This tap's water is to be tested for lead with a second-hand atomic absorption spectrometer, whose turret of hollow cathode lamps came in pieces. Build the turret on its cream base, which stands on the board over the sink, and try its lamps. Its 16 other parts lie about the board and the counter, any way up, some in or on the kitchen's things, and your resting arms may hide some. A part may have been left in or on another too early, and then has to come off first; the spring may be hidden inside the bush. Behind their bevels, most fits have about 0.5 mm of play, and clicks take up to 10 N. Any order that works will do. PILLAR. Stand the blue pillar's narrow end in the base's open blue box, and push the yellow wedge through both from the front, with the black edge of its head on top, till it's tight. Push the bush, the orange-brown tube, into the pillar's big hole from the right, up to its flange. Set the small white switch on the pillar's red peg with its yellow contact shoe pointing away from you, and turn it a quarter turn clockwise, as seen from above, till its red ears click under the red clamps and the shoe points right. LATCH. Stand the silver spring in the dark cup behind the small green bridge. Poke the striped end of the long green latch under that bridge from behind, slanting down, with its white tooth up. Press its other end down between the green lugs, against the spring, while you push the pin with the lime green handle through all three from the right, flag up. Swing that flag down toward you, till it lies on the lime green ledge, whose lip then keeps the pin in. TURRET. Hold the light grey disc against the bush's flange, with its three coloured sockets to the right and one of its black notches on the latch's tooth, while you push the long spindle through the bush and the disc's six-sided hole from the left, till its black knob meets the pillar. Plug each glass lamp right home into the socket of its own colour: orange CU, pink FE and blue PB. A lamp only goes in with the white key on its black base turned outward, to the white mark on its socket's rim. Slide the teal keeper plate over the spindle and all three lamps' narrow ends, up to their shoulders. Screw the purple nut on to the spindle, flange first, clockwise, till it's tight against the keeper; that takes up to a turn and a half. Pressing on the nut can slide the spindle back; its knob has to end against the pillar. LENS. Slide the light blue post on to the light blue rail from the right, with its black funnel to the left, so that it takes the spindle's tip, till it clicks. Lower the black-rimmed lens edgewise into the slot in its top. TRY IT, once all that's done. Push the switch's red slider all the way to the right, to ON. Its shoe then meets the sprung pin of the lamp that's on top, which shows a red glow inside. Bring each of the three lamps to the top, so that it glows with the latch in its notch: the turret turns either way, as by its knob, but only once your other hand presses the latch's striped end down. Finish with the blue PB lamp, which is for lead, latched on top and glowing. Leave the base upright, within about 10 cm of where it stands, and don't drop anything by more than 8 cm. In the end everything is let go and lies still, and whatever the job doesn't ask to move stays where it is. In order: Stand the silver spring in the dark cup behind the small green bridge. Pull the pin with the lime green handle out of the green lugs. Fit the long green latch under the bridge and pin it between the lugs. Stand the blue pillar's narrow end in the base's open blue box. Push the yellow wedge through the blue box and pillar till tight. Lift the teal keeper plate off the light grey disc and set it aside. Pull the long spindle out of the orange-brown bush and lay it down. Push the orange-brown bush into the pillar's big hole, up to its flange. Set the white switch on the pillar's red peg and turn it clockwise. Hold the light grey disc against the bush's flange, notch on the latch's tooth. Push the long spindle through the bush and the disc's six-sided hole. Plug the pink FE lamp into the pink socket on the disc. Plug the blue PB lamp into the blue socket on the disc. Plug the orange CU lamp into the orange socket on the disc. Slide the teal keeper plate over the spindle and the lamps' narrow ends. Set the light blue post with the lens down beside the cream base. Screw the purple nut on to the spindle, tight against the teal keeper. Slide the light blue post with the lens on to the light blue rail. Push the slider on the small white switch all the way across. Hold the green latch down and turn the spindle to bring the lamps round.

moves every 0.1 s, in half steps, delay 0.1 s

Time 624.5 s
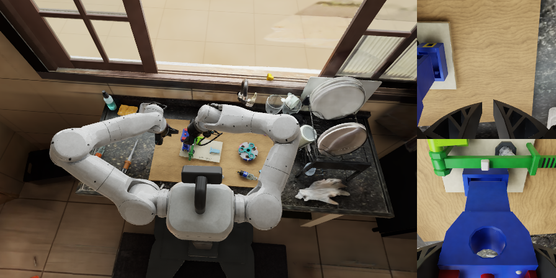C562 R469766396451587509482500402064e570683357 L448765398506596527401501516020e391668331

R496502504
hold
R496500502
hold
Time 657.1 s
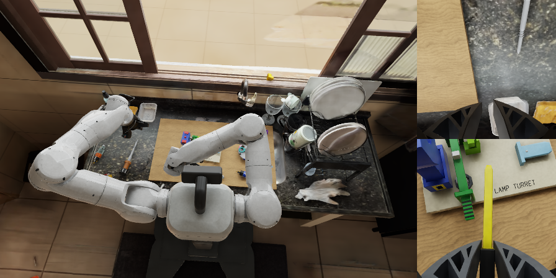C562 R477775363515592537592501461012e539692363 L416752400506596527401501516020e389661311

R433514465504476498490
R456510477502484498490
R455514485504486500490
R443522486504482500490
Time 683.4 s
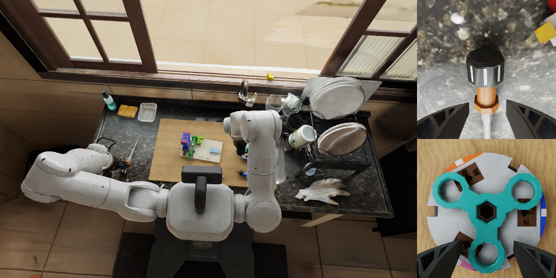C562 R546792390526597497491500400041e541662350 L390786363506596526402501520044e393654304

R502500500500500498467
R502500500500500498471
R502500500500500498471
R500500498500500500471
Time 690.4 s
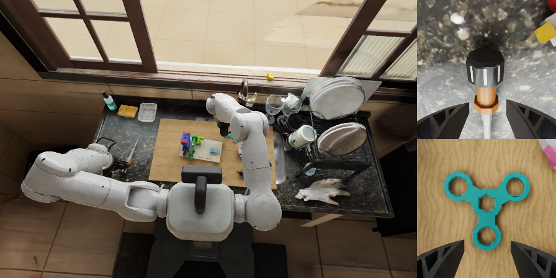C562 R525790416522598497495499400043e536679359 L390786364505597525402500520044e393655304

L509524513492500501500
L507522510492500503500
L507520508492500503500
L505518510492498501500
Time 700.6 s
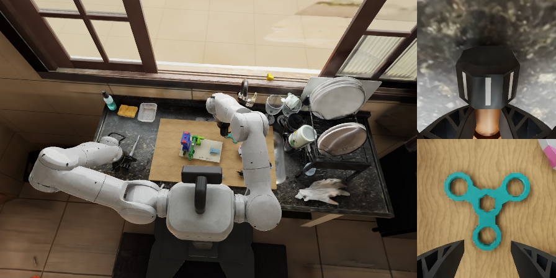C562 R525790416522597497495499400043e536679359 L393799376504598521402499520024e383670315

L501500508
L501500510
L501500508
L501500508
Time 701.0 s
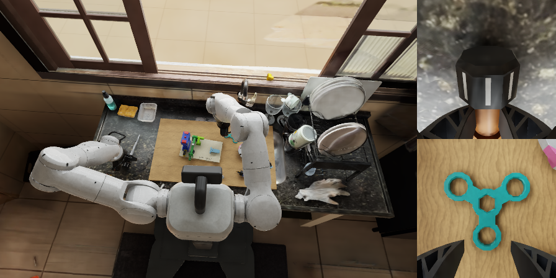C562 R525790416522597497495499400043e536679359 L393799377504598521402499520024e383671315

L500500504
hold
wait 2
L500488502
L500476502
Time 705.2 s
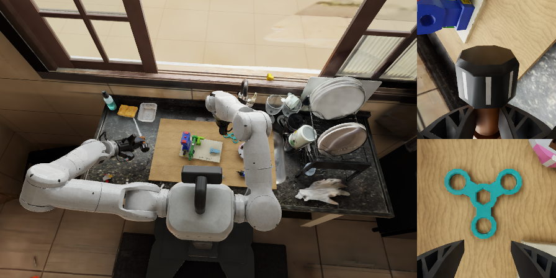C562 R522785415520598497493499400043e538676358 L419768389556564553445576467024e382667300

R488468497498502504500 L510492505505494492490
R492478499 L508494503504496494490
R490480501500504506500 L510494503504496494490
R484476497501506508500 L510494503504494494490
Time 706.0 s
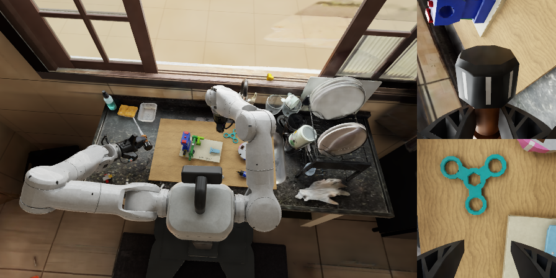C562 R517776414512599495489496401043e540671355 L422766391556555562455583467024e382669299

R484472495499506508500 L512494503505494490490
R488480497500504506500 L508494503504496494490
R486482497500504506507 L508496501504496494490
R482480495498504506507 L510494503506494494490
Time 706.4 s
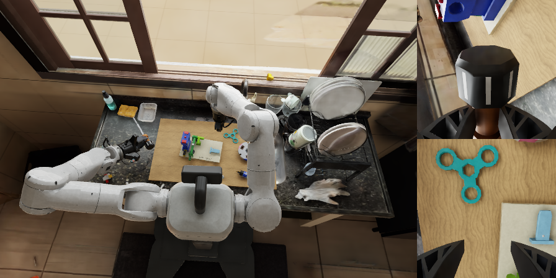C562 R514772413507600494485495401044e541668354 L424766392556551565461586467024e381670299

R480476495499504508505 L512494503505494492490
R478476496499506508500 L512492503505494492490
R478476496499506508500 L510494505505492492490
R477478494497504510500 L512494505505494492490
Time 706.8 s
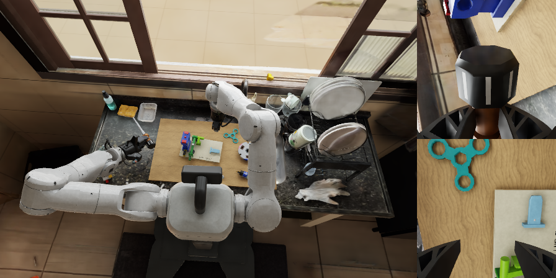C562 R510768411501600492482493402050e542667353 L425765392555546570466589468024e380671298

R478476496499506510500 L512494503505494492490
R486482499500504506500e495490492 L508494503506496494490
R484484497498502504505e493492492 L510496501506496494490
R481486493498504506505 L510494503506494494490
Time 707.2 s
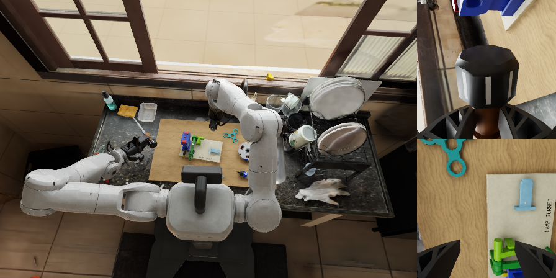C562 R506764410495599491479490403051e543665352 L427765393554541573472591470024e379673298

R473482494499506508500 L514494503506494494490
R475480494499506508500 L512494505507494491490
R475480494497506508500 L512494503505494492490
R475480494497506508500 L512496503505492492490
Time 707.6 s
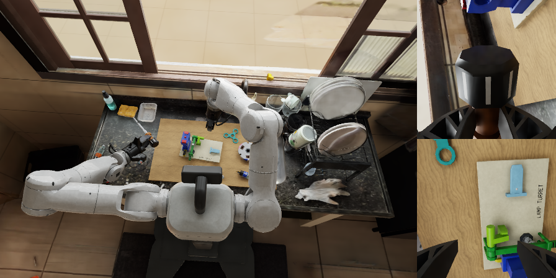C562 R502762409490599489476487404054e543665352 L429764394552536577477593472024e378676299

R474480496499504510500 L512494505507492491490
R484486499500502506500 L510496501504496494490
R484488497498504506505 L510494501504496496490
R477488494497506508505 L510494503508494493490
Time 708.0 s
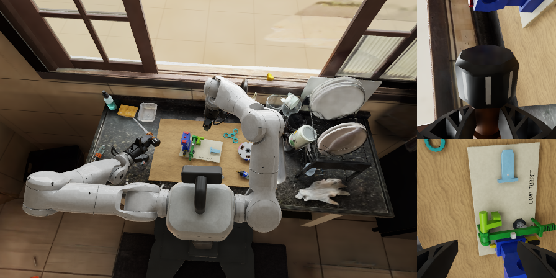C562 R497759407484598488474484405055e544664351 L430764394550531581482595474024e377679299

R473486494499506508500 L512494503507494491490
R473486494499504508500e494494494 L512496503507494491490
R473484492497504508500 L512496503508494493490
R475486492497504508500 L514496503505494492490
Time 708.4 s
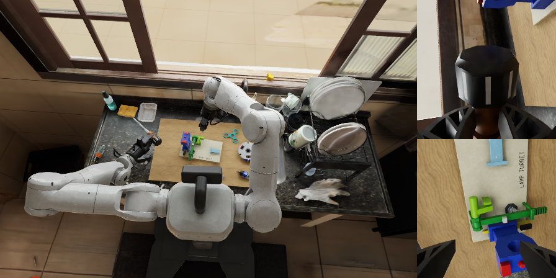C562 R492757406478597486471480406058e544664351 L432763395547525585487597479024e375682300

R475486494499504508500 L514496503505494492490
R475488494499506508505 L512496503508494493490
R473488494497506508505 L514498501508492493490
R473490492495506508500 L514498501507492491490
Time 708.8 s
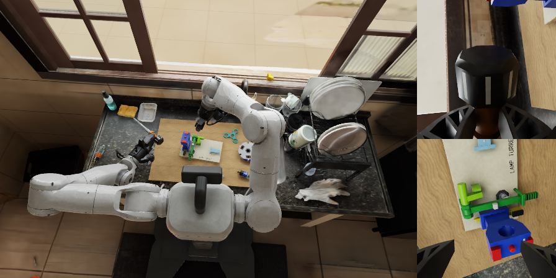C562 R487755404472595485469477408061e545663351 L434762396543519588492598483024e374687300

R471490494497506508500 L516498501507494491490
R471490494497506510500 L514498503507494491490
R471490492497506510500 L514498503507492491490
R481494493496504506500e490496497 L510500501506494494490
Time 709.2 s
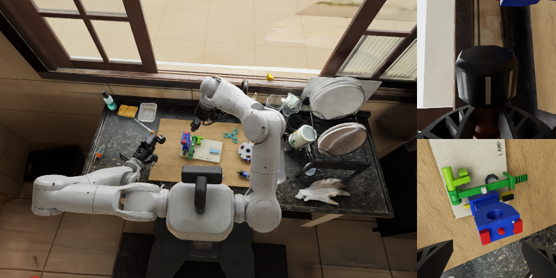C562 R481753403465592484467472410062e545663351 L436762397539512591498599488024e373693302

R479496491496504506500e488496497 L512498499506496494490
R477496494497504508500 L512498501510492493490
R473494492495506510500 L514498503510492493490
R471494492495506510500 L516500503509492491490
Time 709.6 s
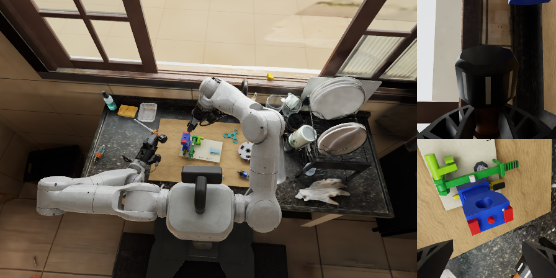C562 R477752401459590483465467412062e544663351 L438762397535506594502600493024e372700303

R471496490495506510500 L514498503510492493490
R477498494495504508500 L514500501506494494490
R479498493495504508500e492502501 L512498501508494493490
R477498494495506508500e494500500 L512498503510492493490
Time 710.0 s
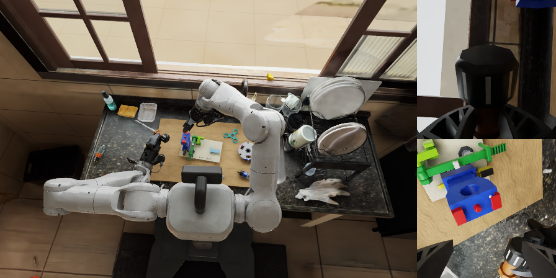C562 R471751400452586481464461415062e545664352 L440761398530499596507600499024e372708304

R479500493495506508500 L514502503510492493490
R481500493495504508500 L514500501510492493490
R484500495495504508500 L512498501510492495490
R484500495497504508500 L512498501508494495490
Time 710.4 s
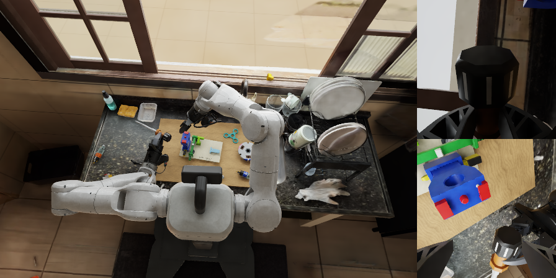C562 R467751398446582479464456418062e545665352 L442762399523492597510599506024e373717305

R488500497498504506500 L510498501506496496490
R490502497 L508498499506498498490
R490502497 L506498500506496498490
R488504497498500502500 L506498502506496498490
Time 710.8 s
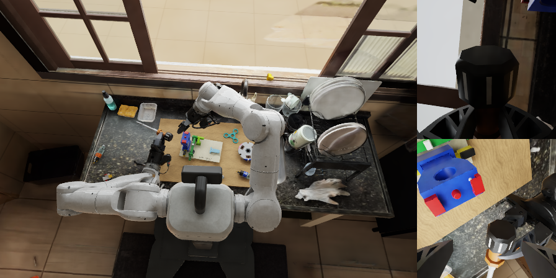C562 R465751398443580480463454419062e545666353 L443761399520487597512599510024e374723306

R488506495 L508498501506496498490
R490504497 L506498502506496498490
R490502499 L508498499
R492504499500500502500 L506498500504498498490
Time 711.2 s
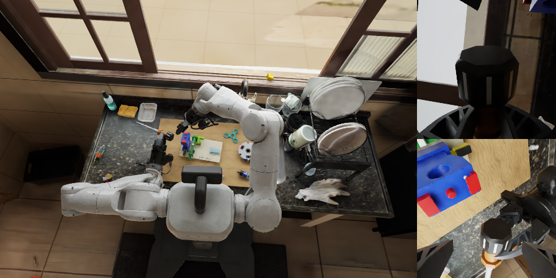C562 R463752397443579479464452420062e545666353 L444762400517484597513598513024e375727306

R492504499 L504496500
R492502499498502502500 L504496500504498498490
R492502497 L504496502506496498490
R492504497 L506496502506496498490
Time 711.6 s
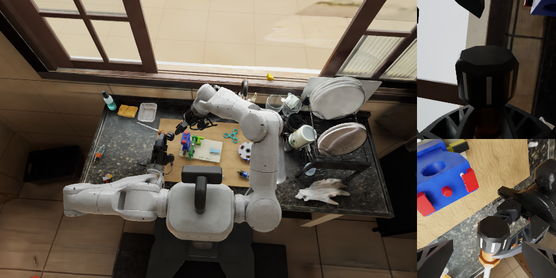C562 R462753397442578479463452421062e544667353 L445762400515482597514598515024e376730307

R492504497 L506496502
R492504497 L504496500504498500490
R492504499 L504496502506498500490
R492502499500500502500 L504496502506498498490
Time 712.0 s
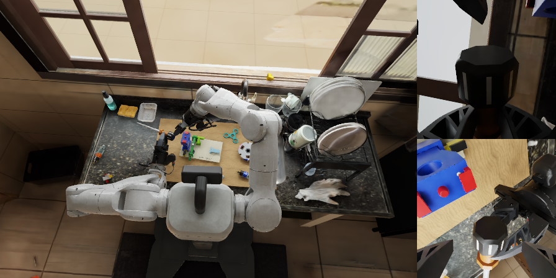C562 R461754396442578479463451421062e544667354 L446762400513480597515597518024e377732307

R492502499 L504496502504496498490
R496500500
hold
hold
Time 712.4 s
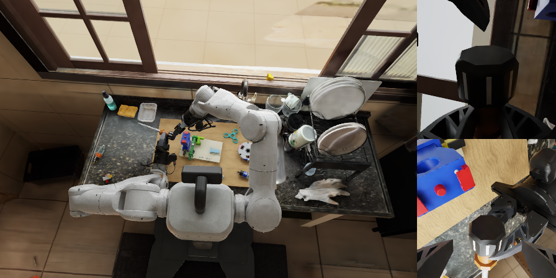C562 R460754396441578479463451421062e544668354 L447761400511479597515597520024e378735307

hold
hold
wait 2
R492506499502502500500
R484510497506502498500
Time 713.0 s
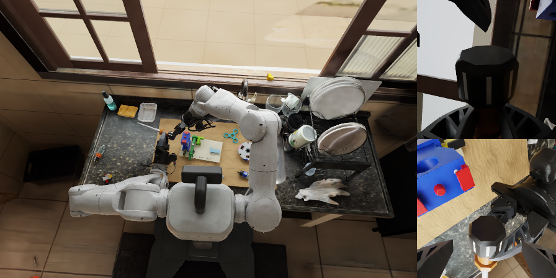C562 R460754396441578480463451421062e543668354 L447761400511478597515597520024e378735307

R481520491
R481522491
R483524493
R485520493
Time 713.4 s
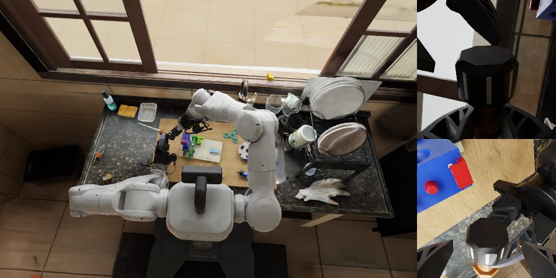C562 R456758395442579481462453420062e541669354 L447761400511478597515597520024e378735307

R488516497
R494510498
R496508498
R494508498
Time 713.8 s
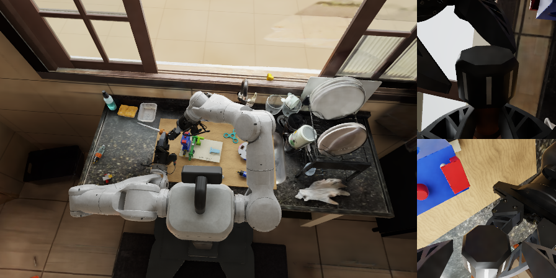C562 R454761394442579481463453420062e539670355 L447761400511478597515597520024e378735307

R492512497
R492512499
R492510499
R496504500500500500460
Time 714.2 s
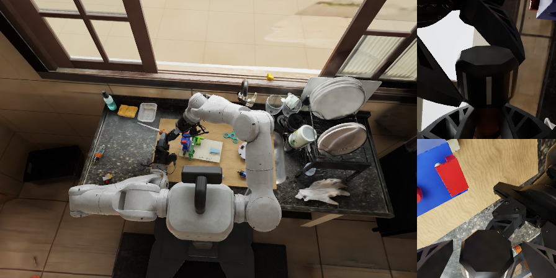C562 R453763394442579481463453420062e538671356 L447761400511478597515597520024e378735307

R498502500500500500460
R500500502500500500460
R500500500500500500462
R500500500500500500462
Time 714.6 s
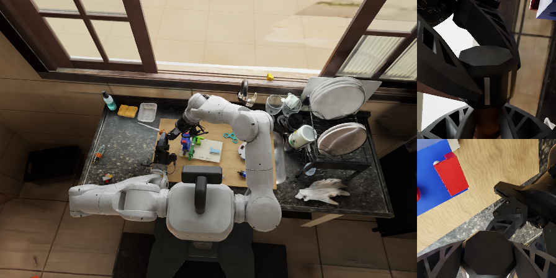C562 R452763394442579481463453420040e538672356 L446761400511478597515597520024e378735307

R500500500500500500462
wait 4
R510500495
R518498493
R525498488
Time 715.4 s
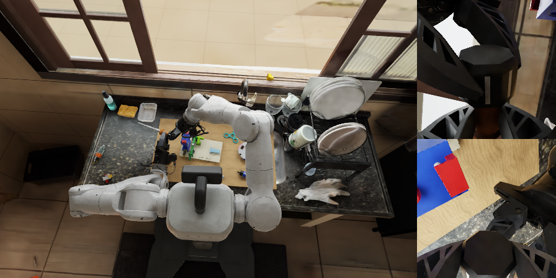C562 R453763394441579481463453420040e539671356 L447761400511478597515597520024e378735307

R525498488
R518500493
R516500495
R516500493
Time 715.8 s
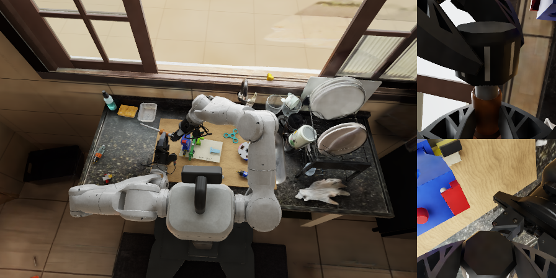C562 R457763392441579481463453420040e542669355 L447761400511478597515597520024e378735307

R518498493
R516498495
R516498495
R516498495
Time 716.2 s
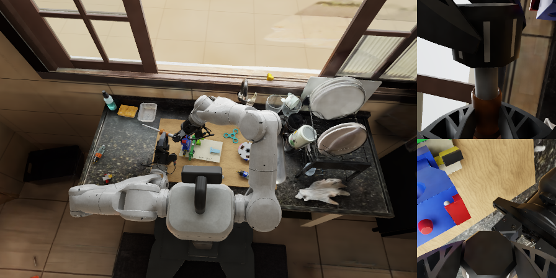C562 R459763391441579481463453420040e544668354 L447761400511478597515597520024e378735307

R514498495
R508500497
hold
hold
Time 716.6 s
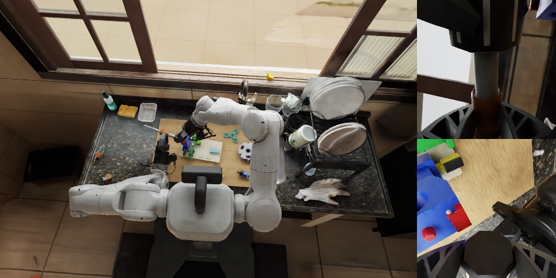C562 R461763390441579481463453420040e545667354 L447761400511478597515597520024e378735307

hold
R518498493
R533498488
R539496485
R539496485
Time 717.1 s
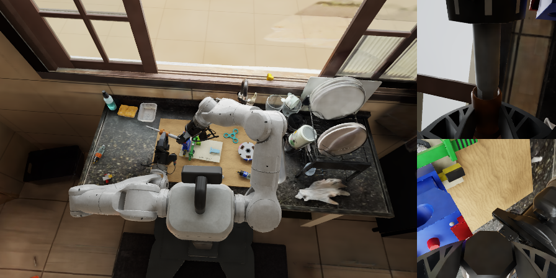C562 R465762388442579481463453420040e548666352 L447761400511478597515597520024e378735307

R537496485
R537496485
R543494483
R547494481
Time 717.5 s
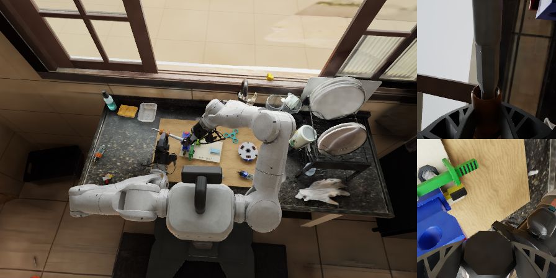C562 R473762385442579481463453420040e554663350 L447761400511478597515597520024e378735307

R551494480
R553494478
R555494478e530478472
R555494478e528478472
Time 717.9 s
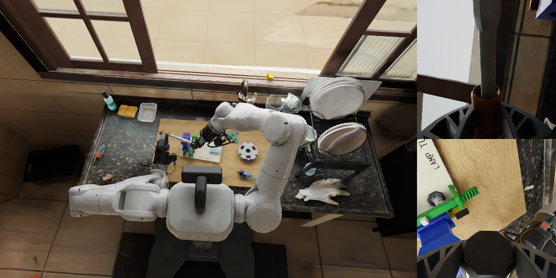C562 R483761380442579481463453420040e561660345 L447761400511478597515597520024e378735307

R551496480
R541496483
R533496488
R520496495
